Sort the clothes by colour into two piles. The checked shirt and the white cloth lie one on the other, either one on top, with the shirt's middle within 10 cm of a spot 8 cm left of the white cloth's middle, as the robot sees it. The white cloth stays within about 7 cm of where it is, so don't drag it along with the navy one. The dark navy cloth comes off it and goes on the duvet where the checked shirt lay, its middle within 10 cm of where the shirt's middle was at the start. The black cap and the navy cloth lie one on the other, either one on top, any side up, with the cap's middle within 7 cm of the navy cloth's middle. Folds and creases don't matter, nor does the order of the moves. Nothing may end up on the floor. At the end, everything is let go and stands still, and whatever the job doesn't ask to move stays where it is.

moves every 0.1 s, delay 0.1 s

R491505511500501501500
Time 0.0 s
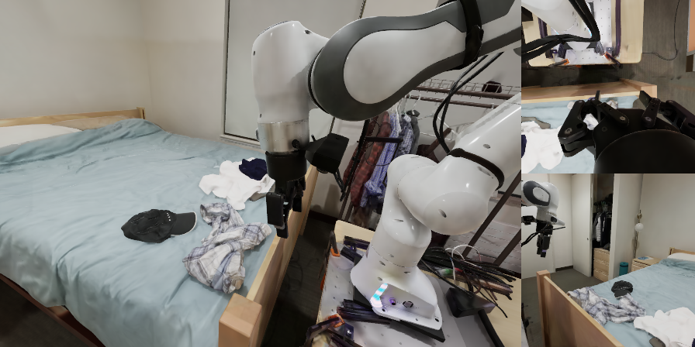C525 R525574335521598496454506411088e626473335

R482510522501502502500
R475514532501503503500
R471518538501503502500
R470519540501503502500
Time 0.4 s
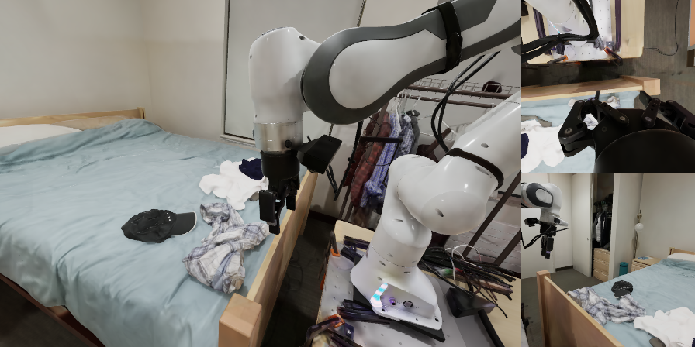C525 R520576341518598496451505413088e622472335

R469518539501503502500
R467517538501503502500
R466515538501502502500
R465514538501502502500
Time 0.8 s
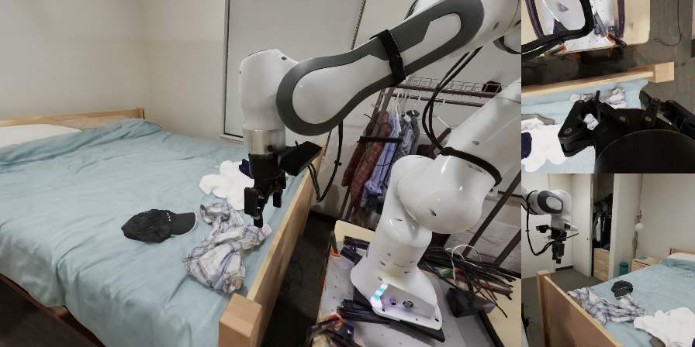C525 R513582352515599496447505416088e612470337

R464514538501502502500
R463514539501503503500
R464514538501502503500
R464515539501502502500
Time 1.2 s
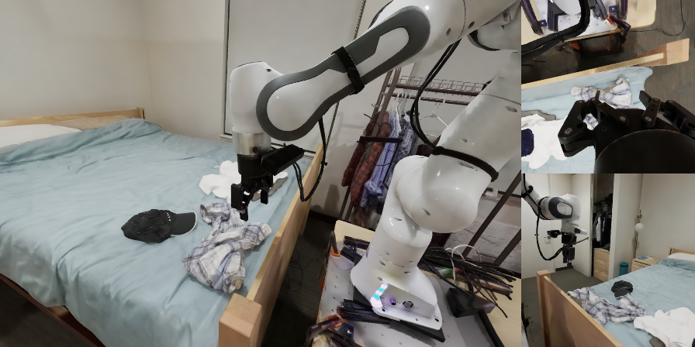C525 R504587363511599497443504418088e603469342

R464515540501502502500
R463515539501503502500
R463516540501503503500
R463517540501503503500
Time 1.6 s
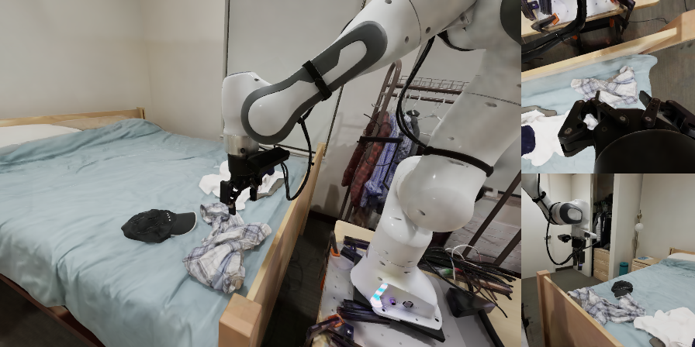C525 R496591373508600497440503420088e593469347

R463516540501503503500
R463516541501503502500
R463516541501503502500
R464516539502503502500
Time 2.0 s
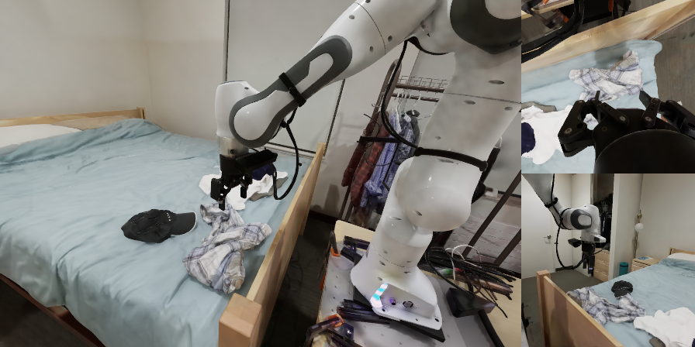C525 R487596384504600498437501422088e583471354

R471512530502502502500
R475511526
R477508523502502502500
R479506522502502502500
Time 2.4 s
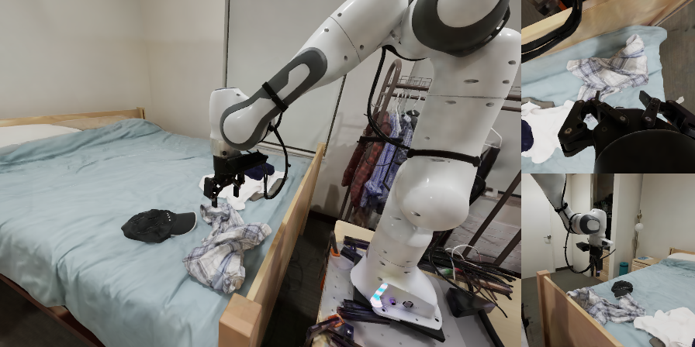C525 R481600391502600498436500424088e576473359

R481505521502502501500
R484504519
R485504517502502501500
R486503515
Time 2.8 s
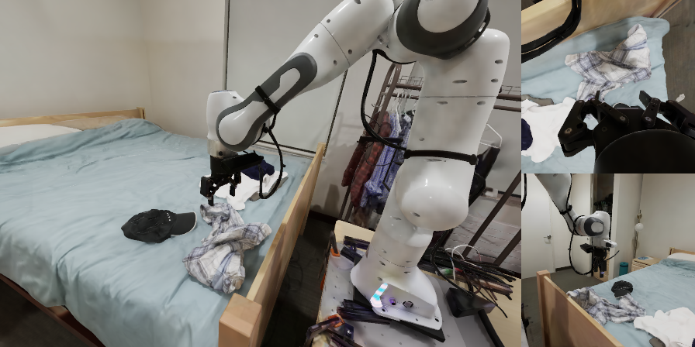C525 R478602395501600498435500424088e573474362

R487503515
R487503515
R488502514502502501500
R490501512
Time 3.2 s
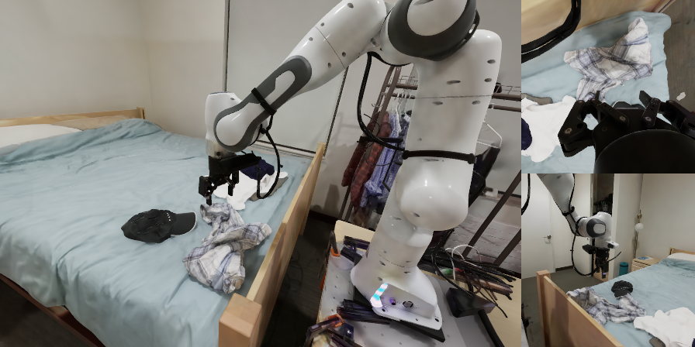C525 R476603397501600498434499425088e571475363

R492501510
R493500509
R494499508
R494499507
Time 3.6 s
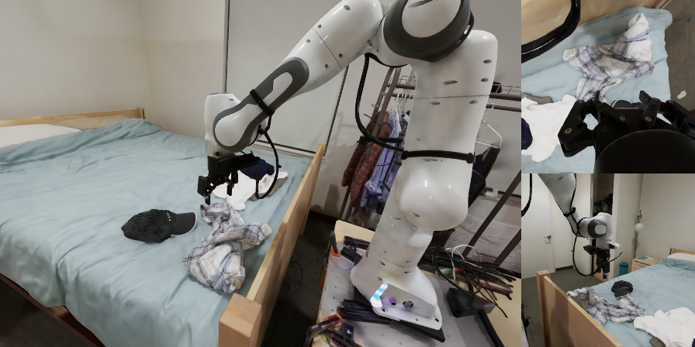C525 R475603398500600499433500426088e570476364

R496500504
R498500502
hold
hold
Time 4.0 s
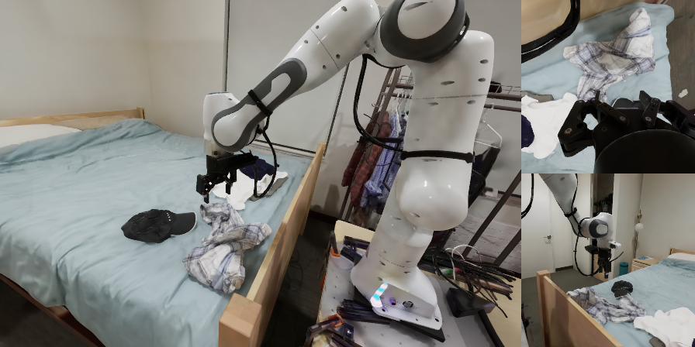C525 R474603400500600500433500426088e569476364

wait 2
R502514499500502500492
R503529498500504500492
R504541498500506500493
R506550497500507500491
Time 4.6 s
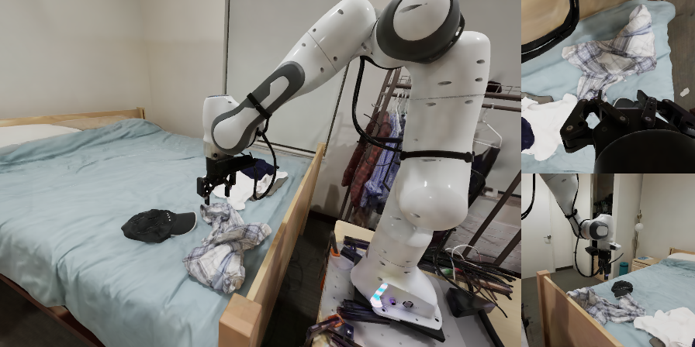C525 R473608400500600500430500428080e567478366

R507553497500507500491
R507549497500507500492
R506547497500507500495
R505543497500507500495
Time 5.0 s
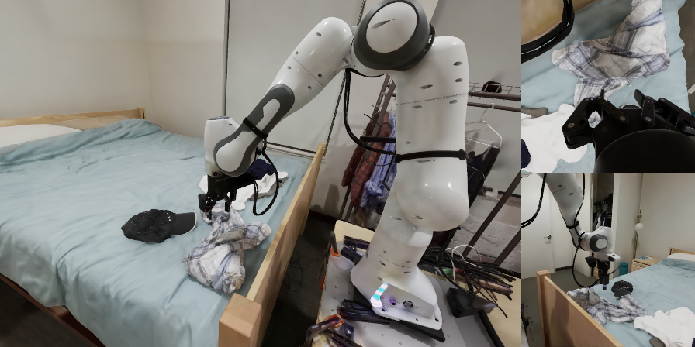C525 R475623400500600500425500433070e560483370

R504531497500505500500
R504527497500503500500
R503522498
R502517499
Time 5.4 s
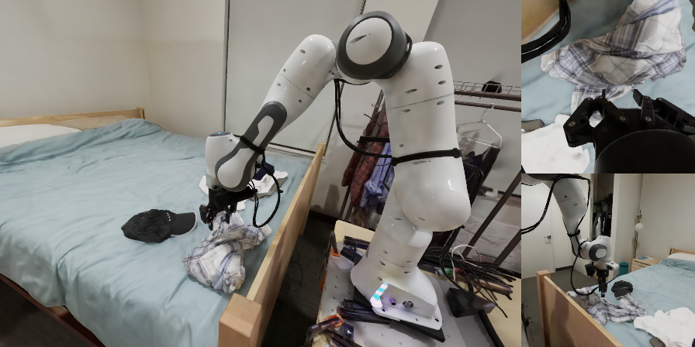C525 R476633399501600500423500437065e555487372

R501516499
R500514500
R500513500
R499512500
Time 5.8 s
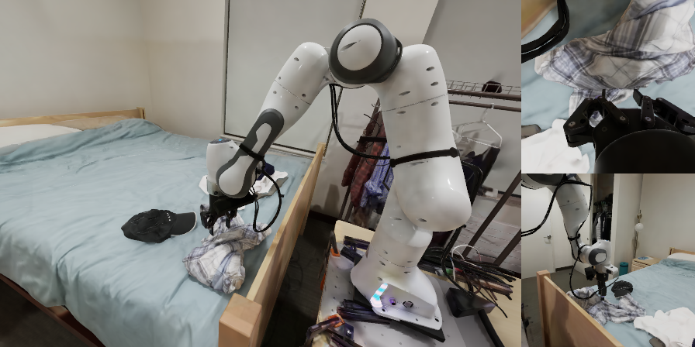C525 R476638399501600500423500437065e553489373

R499509500
R499509500
R499509500
R499509500
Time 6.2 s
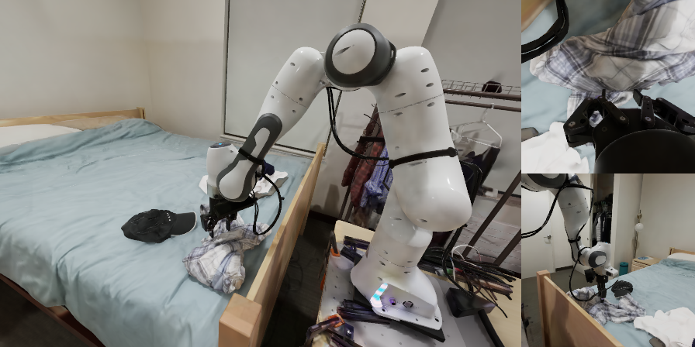C525 R476640399501600500423500437065e551490374

R499508500500500501460
R500507499500500500460
R500506499500500500460
R502507497500500499460
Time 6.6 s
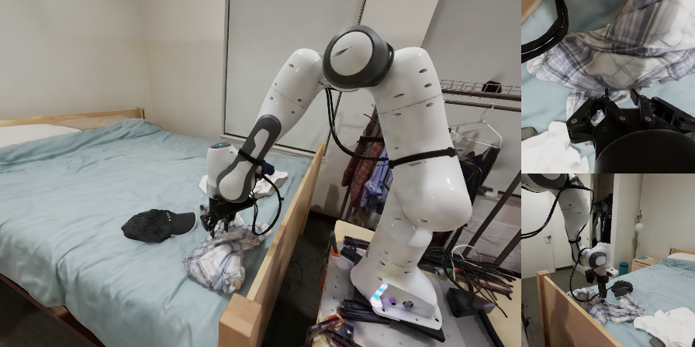C525 R475640400499600500423500437044e551491374

R504508495499500499460
R505509494499500499465
R506509495499500499473
R508509497499501498483
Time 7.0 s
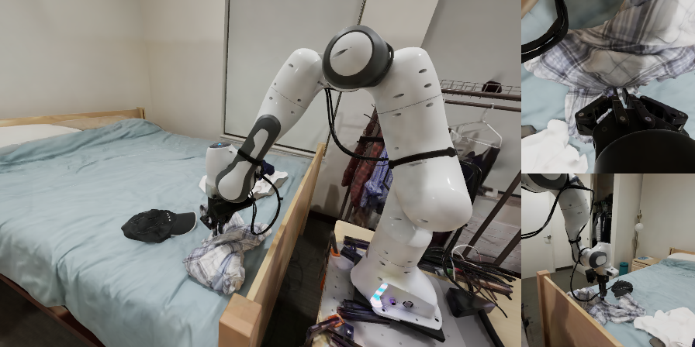C525 R473640399498600501423499436010e550491374

R510508499499501498489
R510507499499501498489
R510506499499500498489
R510505499
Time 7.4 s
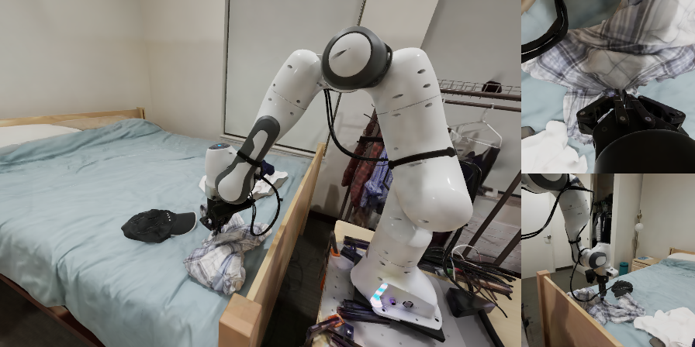C525 R474641399498600501422499437010e550491374

R510505499
R510505499
R510505499
R510505499
R510505499
R510505499
R510505499
R510505499
R510505499
R510505499
R510505499
R510505499
R510505499
R510505499
R510505499
R510505499
R509492499
R509479500
R508460501
R508441503
R505423505
R503410506
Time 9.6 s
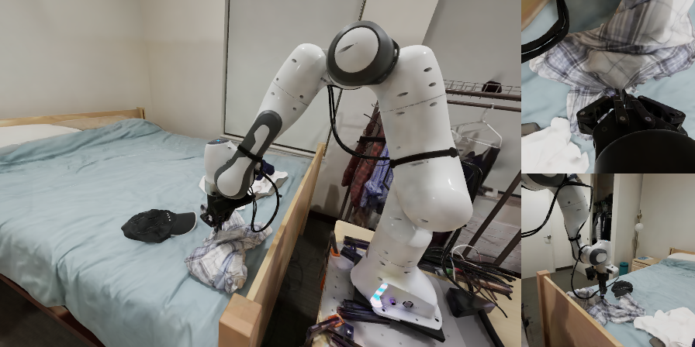C525 R474633400501600501422502437010e554487372

R503426504
R502424502
R502423500
R500416501
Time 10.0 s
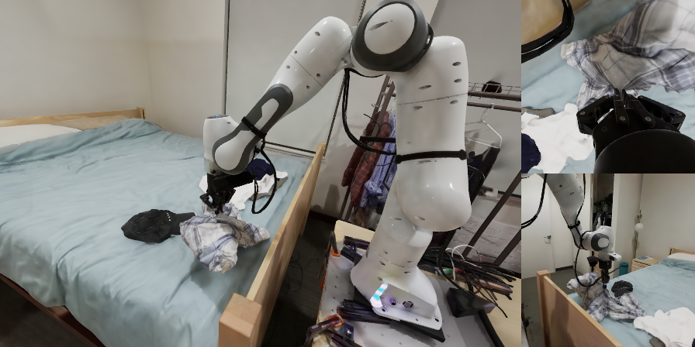C525 R474615403502600502422502437010e563480368

R498408502
R499426500498499502490
R499425499498499502490
R499424498498498502490
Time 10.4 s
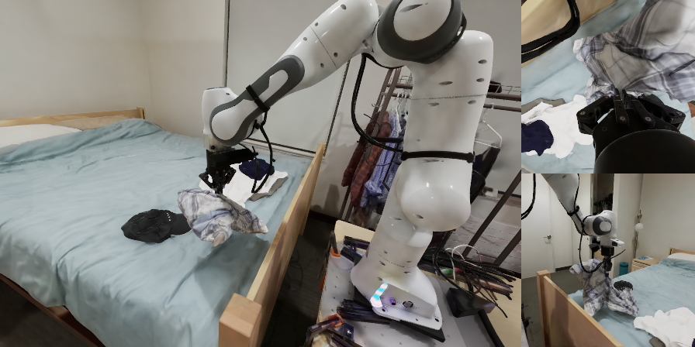C525 R474597405502600502421503438010e571476364

R498416499497498502490
R497408500497498503490
R498426499497498503490
R499448496497498503490
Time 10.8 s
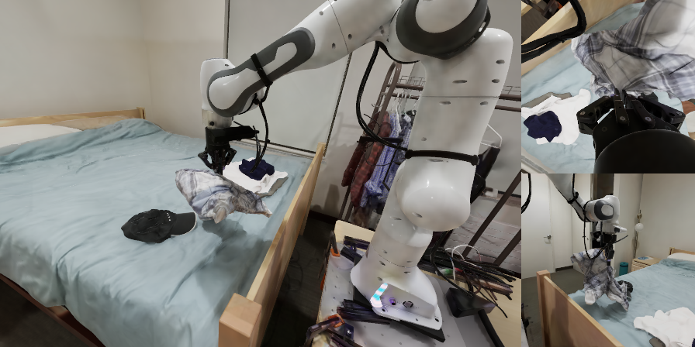C525 R473577407502600502421503439010e575473361

R500469494497498502490
R501481493497498502490
R500483493497498502490
R499483494497498502490
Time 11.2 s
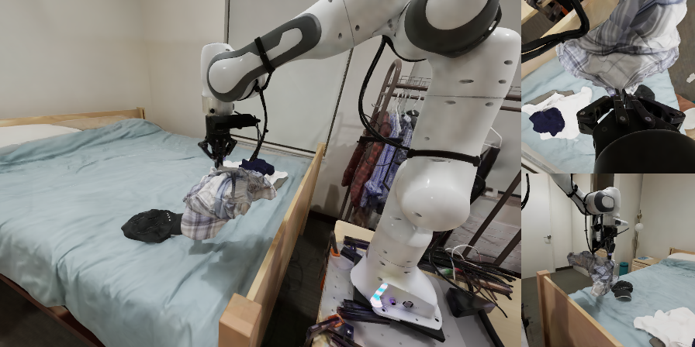C525 R473574407502600501421503438010e578473360

R500483495498498502490
R501485497
R502490498
R502496498
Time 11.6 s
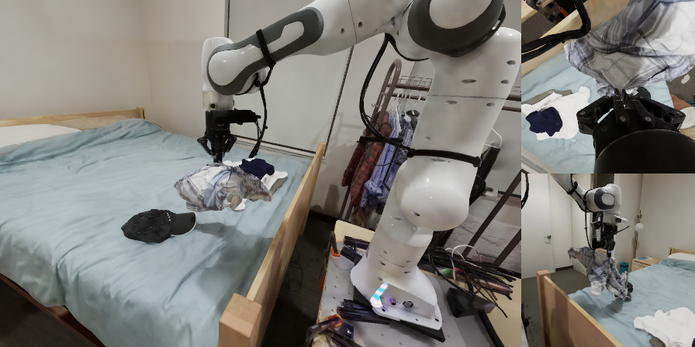C525 R473570406500600500422500437010e579472359

hold
R501504499
R501504500
R501504501
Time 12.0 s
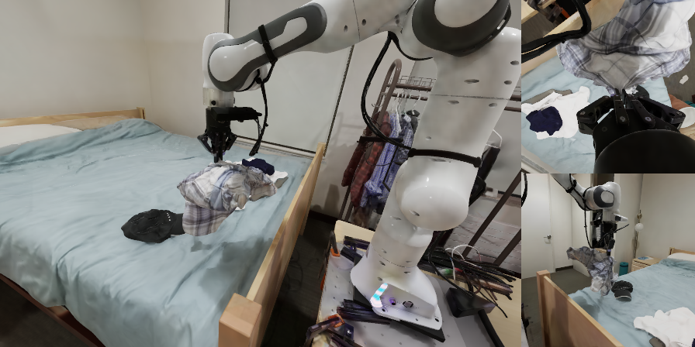C525 R473569405500600500423500437010e579472359

R500504501
R500503501
R499502501
R498501501
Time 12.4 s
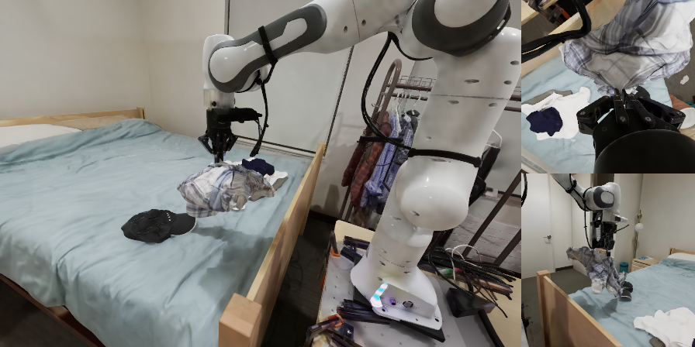C525 R473570405501600499422500437010e579472359

R498501501
R498501501
R498501501
R498501501
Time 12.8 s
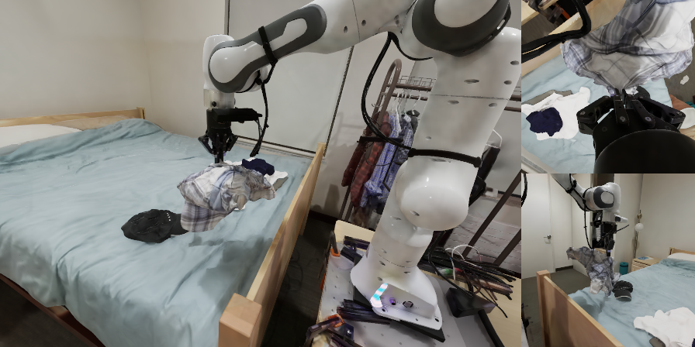C525 R473570405501600499422500437010e579472359

R498501501
hold
hold
hold
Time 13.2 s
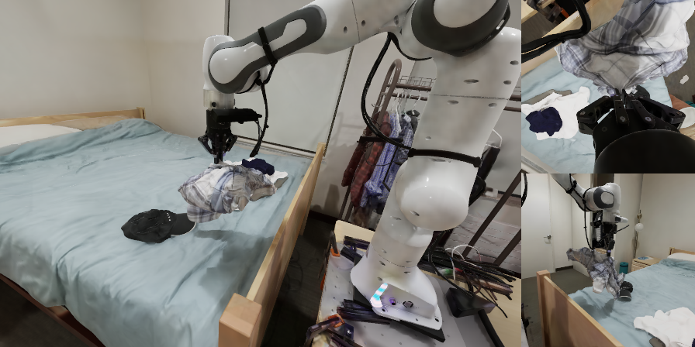C525 R473570406500600500422500437010e579472359

hold
hold
hold
hold
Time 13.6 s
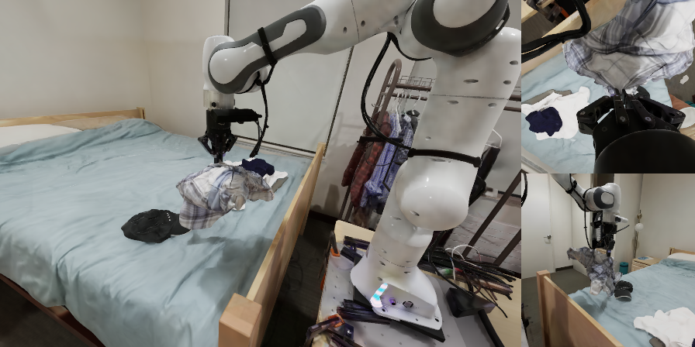C525 R473570406500600500422500437010e579472359

hold
hold
hold
hold
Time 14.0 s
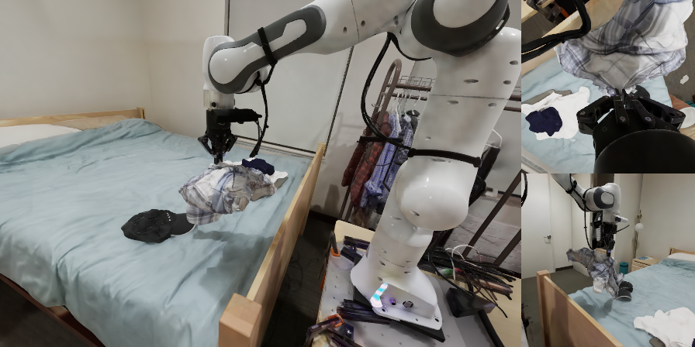C525 R473570406500600500422500437010e579472359

R501496515501502501490
R503492529502503502490
R504489542503505503490
R504490538503504502490
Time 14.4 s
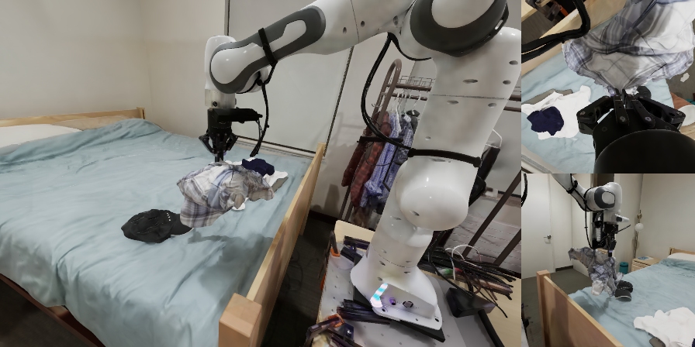C525 R473569411498600501420499440010e579472360

R504489540503503502490
R503489542503503502490
R503489548504503502490
R502491540503502501490
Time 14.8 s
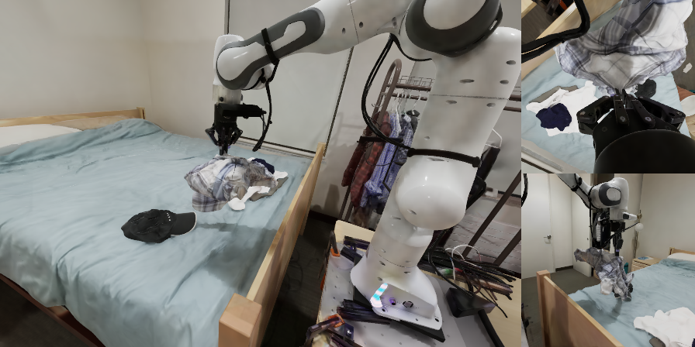C525 R475566422495600503417498444010e580472361

R501492541503502501490
R501492543503502501490
R501490549504503501490
R501492541504502501490
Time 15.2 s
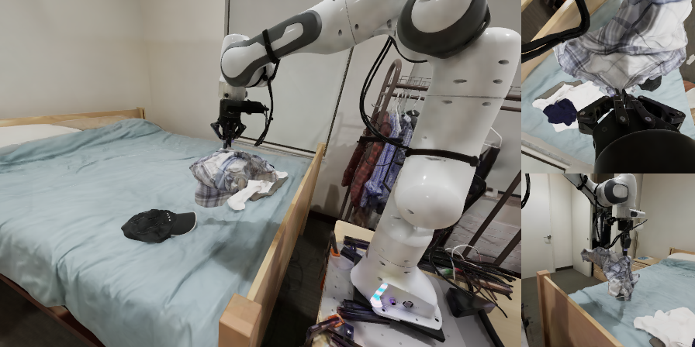C525 R477564433493600505415497448010e579473364

R501492543504502501490
R501493545504502501490
R502492550504503501490
R501494542503502501490
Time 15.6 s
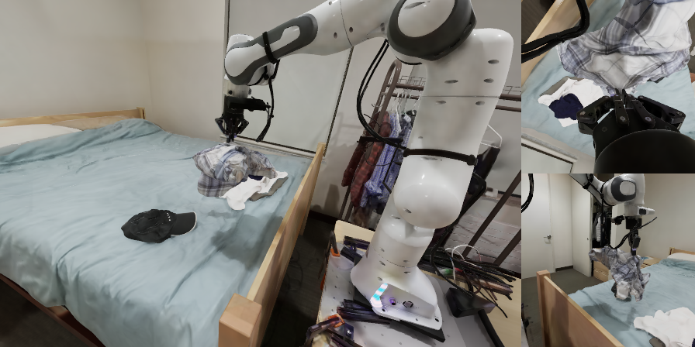C525 R478561445491599508412496452010e578474367

R501494544503501501490
R500495546503501501490
R500494550503502501490
R500495542503501501490
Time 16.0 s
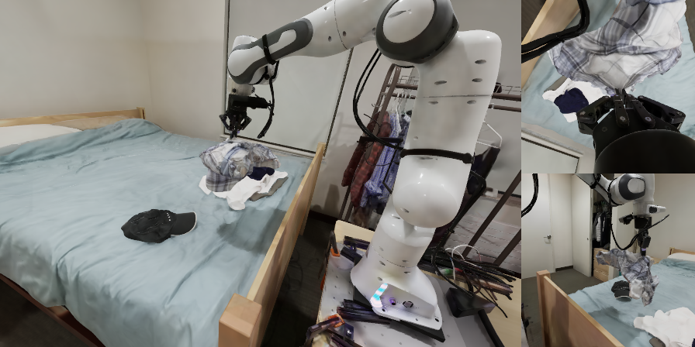C525 R480560457490599511411496455010e576476371

R499496543503501501490
R499497545503501501490
R500497550503502502490
R500497542
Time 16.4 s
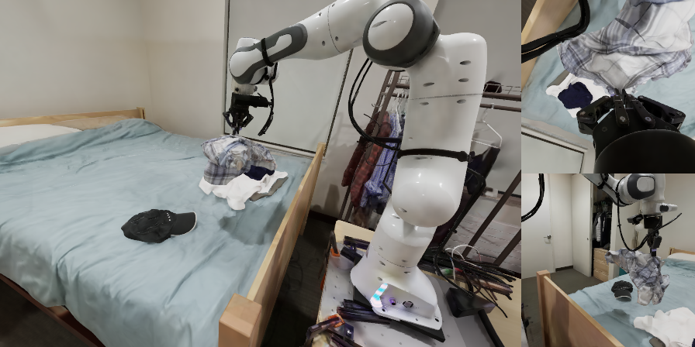C525 R481559468489598514409496458010e573478375

R500498544502501501490
R499498546501501502490
R498498550501502502490
R498499541
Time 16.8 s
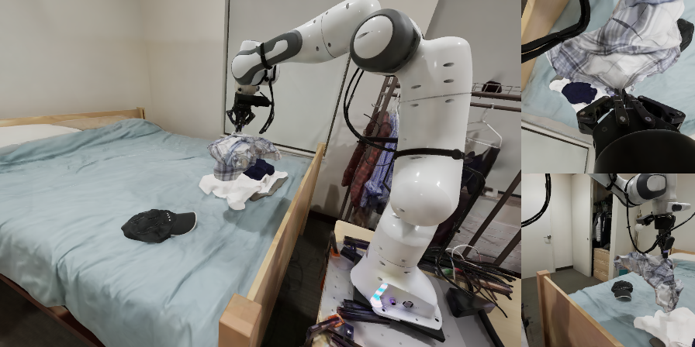C525 R482559482488598518408495461010e570482381

R498500542501501502490
R498501543501501502490
R499501548501502503490
R498501540
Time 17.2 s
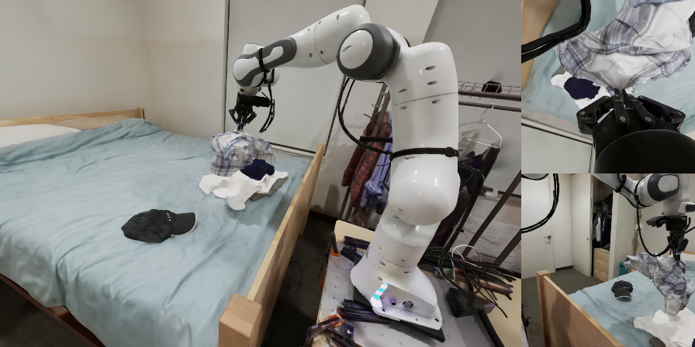C525 R483559492487597520407495464010e568485386

R498513536
R497524533500500502490
R497533533
R497540526
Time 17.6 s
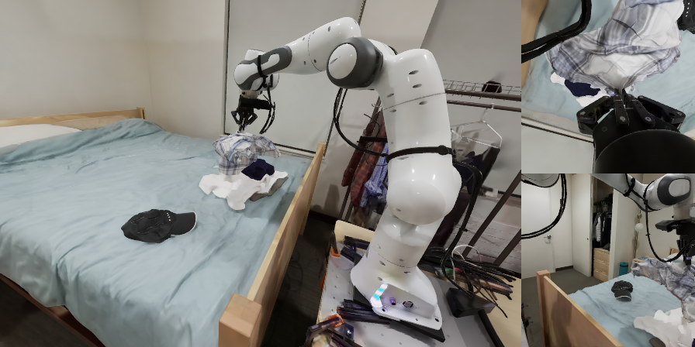C525 R484567502486597521406494465010e565491393

R496544519
R496546512
R496535506
R498536503
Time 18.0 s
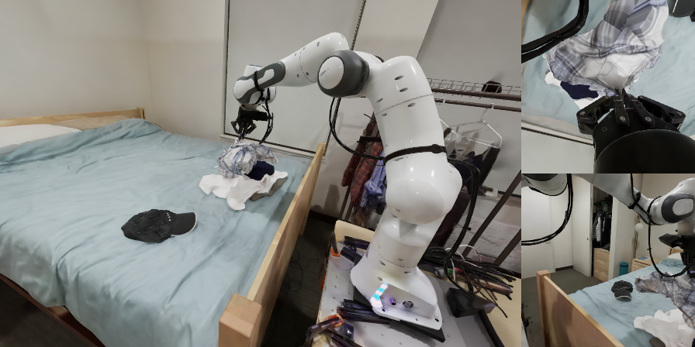C525 R483578506486597521406494465010e563495396

R500538501
R501544499
R502536499
R502538498
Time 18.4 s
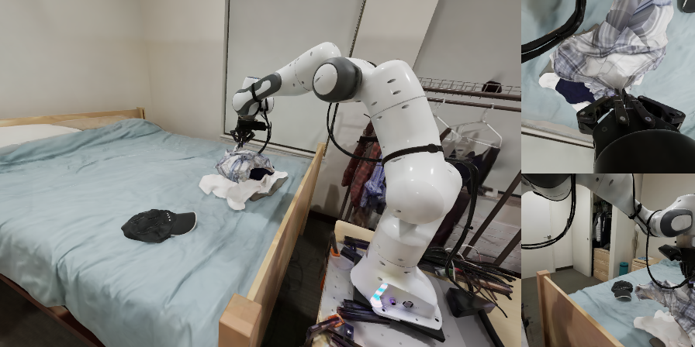C525 R483589506486597521406494465010e561499398

R502539498
R503537499
R504537500
R505535501
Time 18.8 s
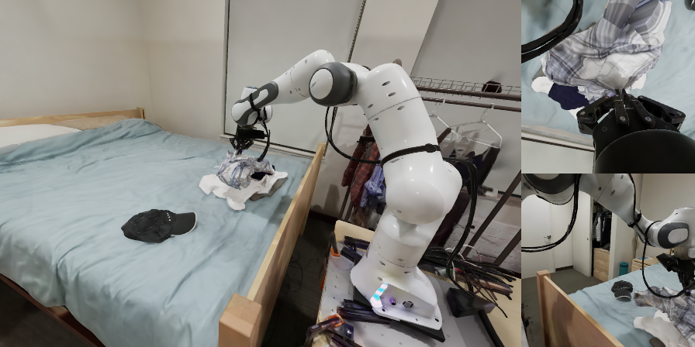C525 R482599506485597521407493465010e559502400

R506531501
R506524501
R507520501
R508518502
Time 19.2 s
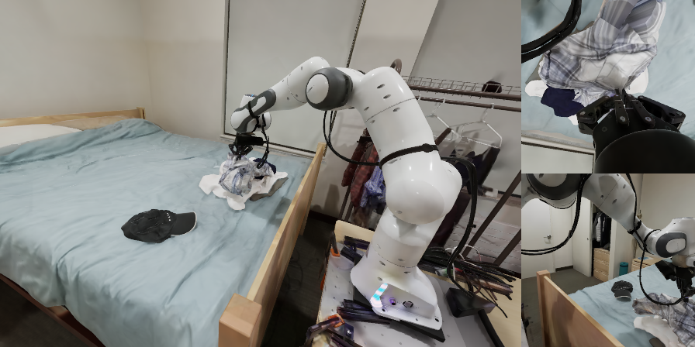C525 R481605505485597521407493465010e558504401

R508518503
R509518503
R509519504
R508518504
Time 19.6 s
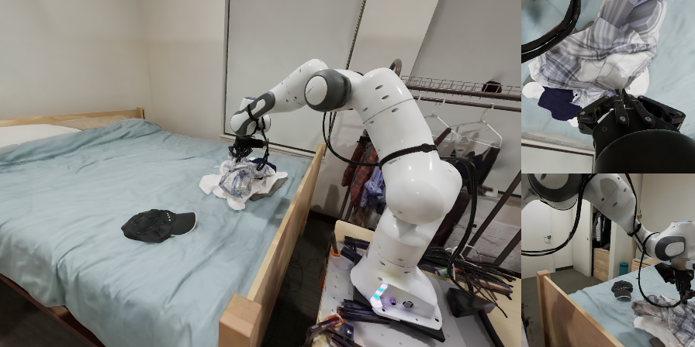C525 R481608505485597521407493465010e558505402

R508517504
R508514504500500500540
R508512503499500500540
R509510503499500500540
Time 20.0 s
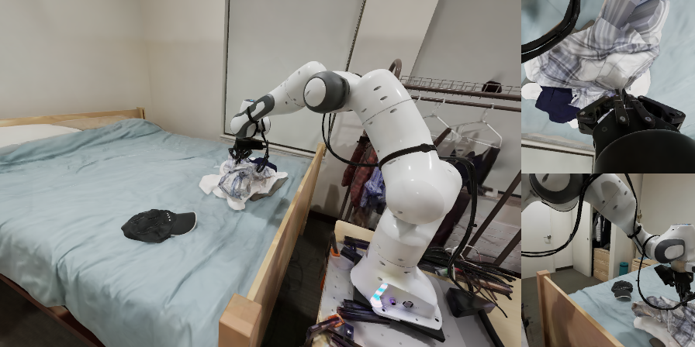C525 R481610505485597521407493465013e557506402

R509510503499500500540
R508510502499500500540
R507510501499500500536
R505509500499500500527
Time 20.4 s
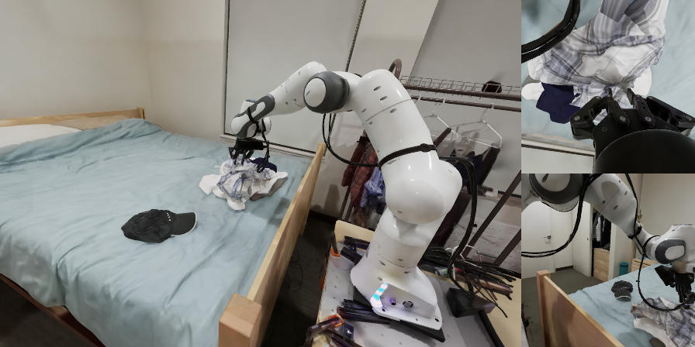C525 R482611506485597521407493465048e557506402

R504507499500500500518
R502504499500500500509
R500501498
R500499498
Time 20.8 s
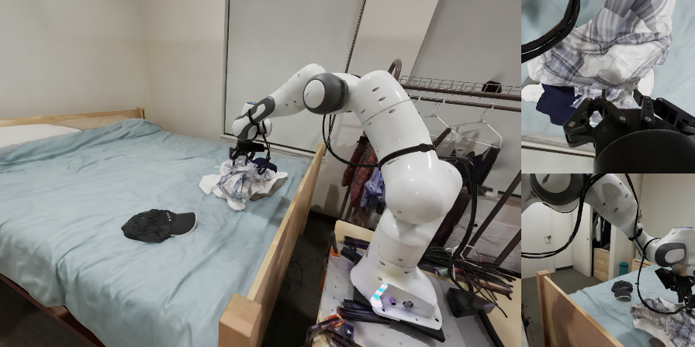C525 R483613506485597521406493465066e557507403

R499498498
R499498498
R499498498
R499498498
R499498498
R500498498
R500498498
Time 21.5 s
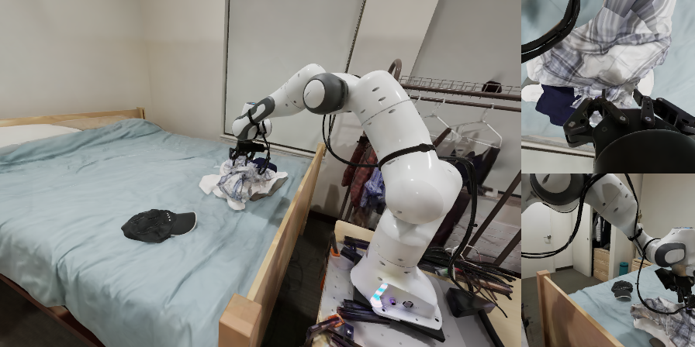C525 R483613506485597521407493465066e557507403

R500499499
R501499499
R501498499
hold
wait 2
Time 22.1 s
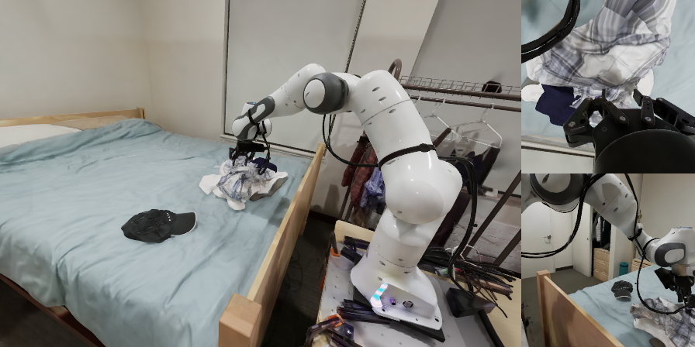C525 R483612506485597521407493465066e557507403

hold
hold
R503479495
R507457491
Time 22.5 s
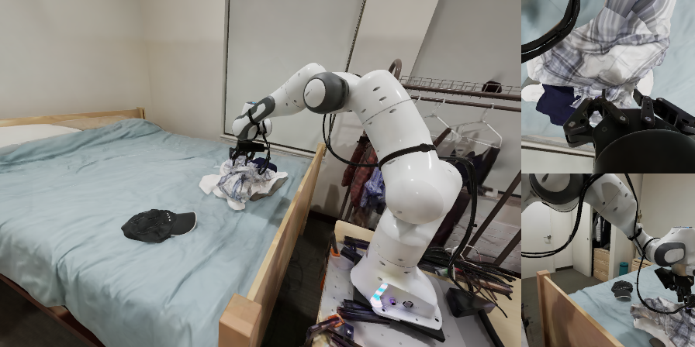C525 R483611506484596521407493465066e559504401

R515439492
R523429493
R533446504503500500500
R538469515507499500500
